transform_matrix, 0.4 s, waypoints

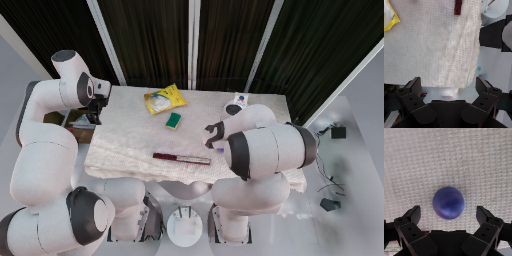R 334 -219 75, 0 0 -100, -25 -97 0, 85. L 332 345 353, 0 -1 -100, -100 0 0, 85. Camera -187 -43 1165, 49 0 -87, 1 -100 1
right matrix: 0.968 -0.252 -0.002 0.334 -0.252 -0.968 0.002 -0.219 -0.003 -0.001 -1.000 0.075; gripper: 0.085
left matrix: 0.004 -1.000 -0.002 0.332 -1.000 -0.004 -0.006 0.345 0.006 0.002 -1.000 0.353; gripper: 0.085

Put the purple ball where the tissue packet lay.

right matrix: 0.967 -0.254 -0.004 0.333 -0.254 -0.967 0.002 -0.220 -0.004 -0.001 -1.000 0.038
